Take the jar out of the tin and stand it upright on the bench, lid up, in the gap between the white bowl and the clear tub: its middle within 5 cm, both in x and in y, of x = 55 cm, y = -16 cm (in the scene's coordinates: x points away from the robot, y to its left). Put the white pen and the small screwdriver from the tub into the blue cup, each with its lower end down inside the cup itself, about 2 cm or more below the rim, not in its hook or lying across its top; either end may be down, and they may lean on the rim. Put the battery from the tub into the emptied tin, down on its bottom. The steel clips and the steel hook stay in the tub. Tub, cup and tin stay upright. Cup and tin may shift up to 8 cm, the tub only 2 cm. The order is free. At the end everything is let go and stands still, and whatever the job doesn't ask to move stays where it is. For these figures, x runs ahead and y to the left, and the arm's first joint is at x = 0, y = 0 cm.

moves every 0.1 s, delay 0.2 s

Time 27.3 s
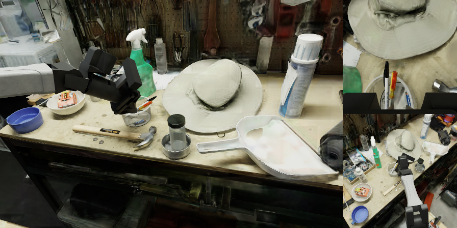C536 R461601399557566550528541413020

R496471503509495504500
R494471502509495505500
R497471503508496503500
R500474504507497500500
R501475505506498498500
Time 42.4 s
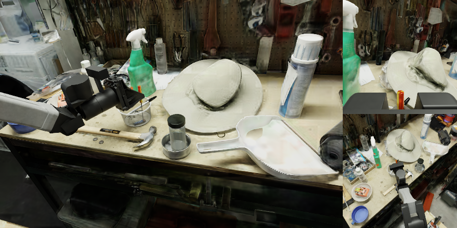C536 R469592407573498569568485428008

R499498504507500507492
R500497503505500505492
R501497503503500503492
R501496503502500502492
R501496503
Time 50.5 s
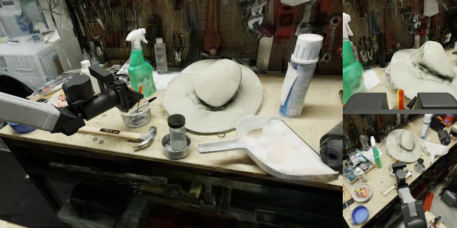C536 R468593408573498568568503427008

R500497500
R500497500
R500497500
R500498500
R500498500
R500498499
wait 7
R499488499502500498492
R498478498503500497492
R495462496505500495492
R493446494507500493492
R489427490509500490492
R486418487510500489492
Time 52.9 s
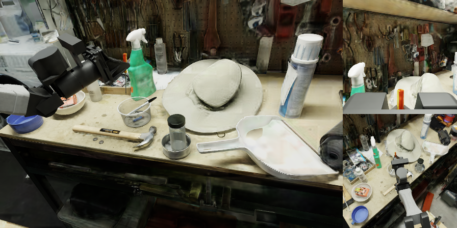C536 R460561405572480567569504427008

R471522497498503512492
R472517495499504511492
R467514494499505512492
R457513496498504513492
R467507497500503509492
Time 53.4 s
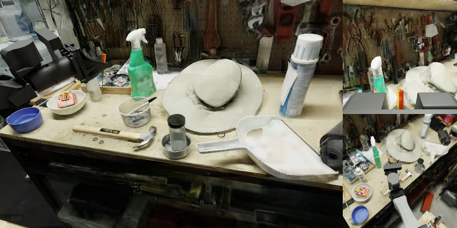C536 R443564406574494567567511426008

R468508495500504509492
R466515493499505512492
R458519494498505514492
R469513496500503510492
R470511495500504509492
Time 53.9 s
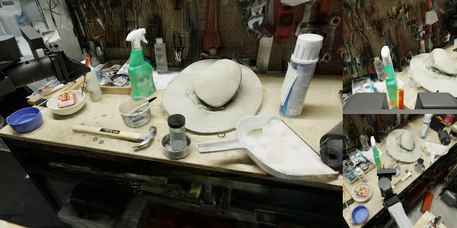C536 R429566407575504566564517425008

R467514493499505511492
R459517494498505513492
R468511495500504510492
R471508495501505509492
R468508494501505510492
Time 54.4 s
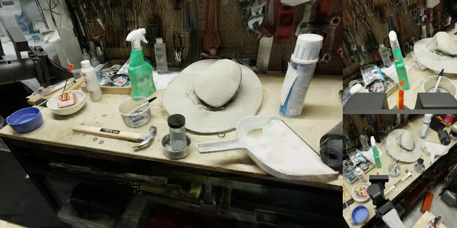C536 R414570408575516564561522424008

R459507496501505512492
R470500498503504509492
R472494499505505508492
R470492499505505509492
R460495500504505511492
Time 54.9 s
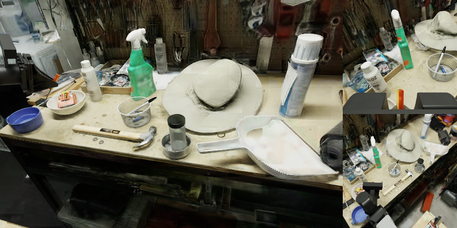C536 R400577407574530561556525421008

R471492501505504508492
R472492502506505509492
R470498501503506510492
R461504503502505511492
R471503506504504508492
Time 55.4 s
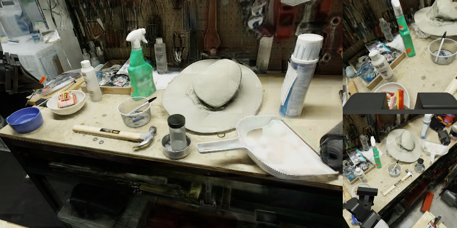C536 R387577407571539558550529419008

R479514508501505507492
R485523506497505506492
R483526507496504505492
R483523507496503505492
R486518506497503504492
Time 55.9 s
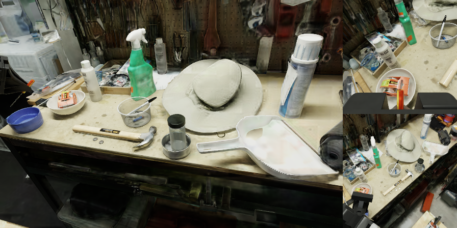C536 R375582408569548555545532416008

R492510505499502502492
R495510505
R497511504498502500492
R497514504497501500492
R496516504496501500492
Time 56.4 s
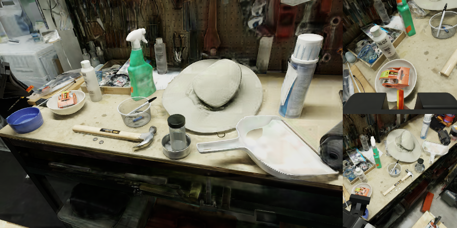C536 R372585409568551553542532415008

R496516503496501500492
R496515503496501500492
R497512502496501500492
R497509502
R497506502
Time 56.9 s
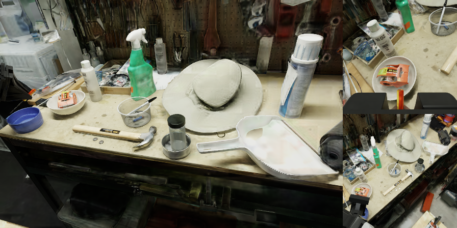C536 R372589410568553550541529414008

R498505502
R498506501
R497507501
R498506500
R498504500
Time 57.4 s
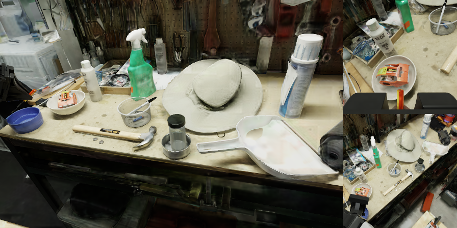C536 R371589410568553550541528413008

R500500500
hold
hold
R499510502497499500492
R498520504493499499492
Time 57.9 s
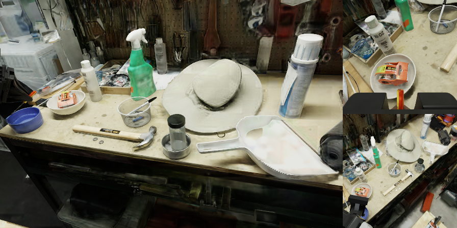C536 R371591410569554549541527413008

R498519504493499499492
R496520503493499499492
R497515502495499500492
R497513503496499500492
R498510502497499500492
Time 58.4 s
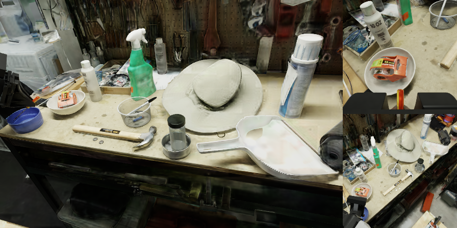C536 R370597411569557545542520411008

R497509501
R496508500
R495508499
R495511498
R495514497
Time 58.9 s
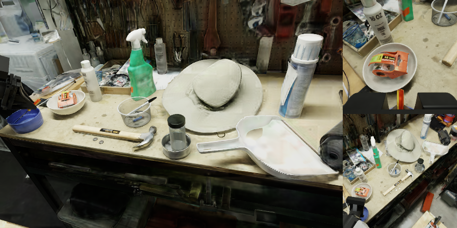C536 R369600412568558544542518411008

R496517494
R498518493496500500492
R499517492495500500492
R500515493496500500492
R500513493496500500492
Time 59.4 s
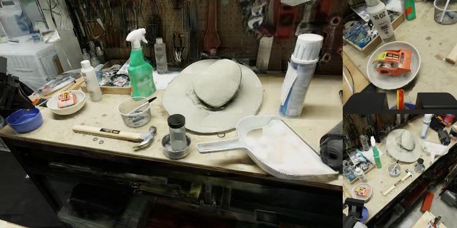C536 R367601413568557545542519412008

R500512493496500500492
R501512493496500500492
R500512493497500500492
R500510495
R500505498
hold
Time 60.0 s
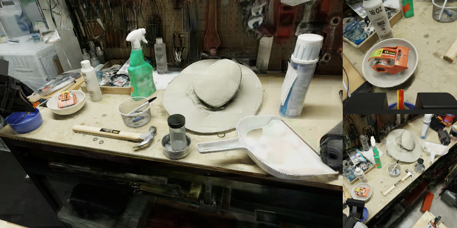C536 R367604411569559543542516411008

hold
hold
R500499501500500500514
R500499500500500500512
R500499500500500500511
hold
